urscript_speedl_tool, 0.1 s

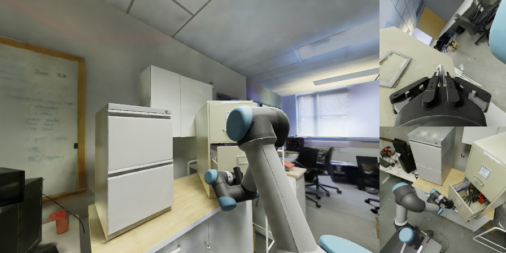R 344 321 834, 84 25 48, 4 85 -53, 12. Camera 543, 0 -3 100, 100 2 0

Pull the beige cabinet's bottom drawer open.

speedl(in_tool([0.125, 0.090, -0.071, 0.00, 0.00, 0.00]), a=5)
rq_move(255)
